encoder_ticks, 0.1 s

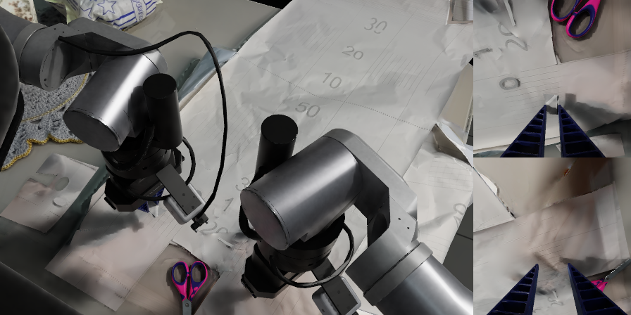R joints -52 -55 49 -119 -67 92 89, 307 -154 46, -1 0 -100, -93 36 1, 43. L joints -79 43 -75 -106 74 83 112, 326 76 43, 1 0 -100, -96 26 -1, 18. Camera 64 -226 711, 50 28 -82, 49 -87 0
1452,1422,2605,699,1284,3095,3064,43,1152,2538,1194,841,2892,2997,3326,18

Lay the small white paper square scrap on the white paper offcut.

1438,1484,2633,677,1321,3142,3203,44,1174,2599,1193,775,2886,2987,3324,14
